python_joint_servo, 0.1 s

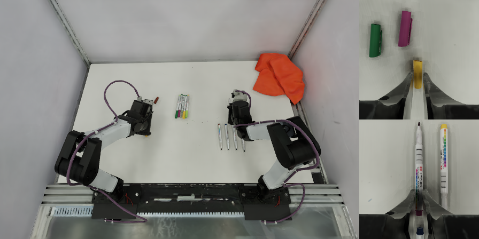R joints 18 96 34 26 15 10, 380 -216 23, 82 0 -57, 1 -100 0, 10. L joints -21 86 42 -17 -5 -10, 293 201 27, 49 -10 -86, -17 -99 2, 9. Camera -165 10 949, 49 3 -87, 1 -100 -3
right.servo_j([0.319, 1.675, 0.586, 0.462, 0.270, 0.179])
right.gripper.move(0.010)
left.servo_j([-0.365, 1.500, 0.738, -0.292, -0.092, -0.180])
left.gripper.move(0.009)

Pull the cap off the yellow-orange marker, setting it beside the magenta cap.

right.servo_j([0.318, 1.671, 0.578, 0.469, 0.273, 0.180])
right.gripper.move(0.000)
left.servo_j([-0.359, 1.491, 0.731, -0.310, -0.101, -0.164])
left.gripper.move(0.000)
